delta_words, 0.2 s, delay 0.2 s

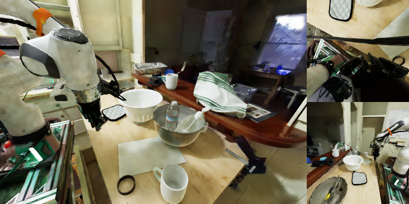R -224 327 398, -11 96 25, 86 22 -47, 23. Camera 473, 1 46 89, 100 -3 0

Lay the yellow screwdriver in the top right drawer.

R right 7 up 55 away 142 tipnear 6 ccw 17 tipright 1 open 1
